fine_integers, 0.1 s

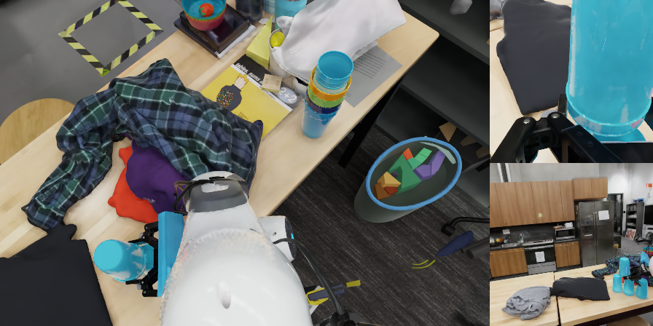R 60 394 139, -63 64 -44, 71 70 2, 73. Camera 123 149 909, 30 26 -92, 65 -76 0
6008,39416,13862,-7860,-19138,-5096,7338

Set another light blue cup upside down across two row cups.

6184,41445,13218,-7926,-18848,-4972,3340
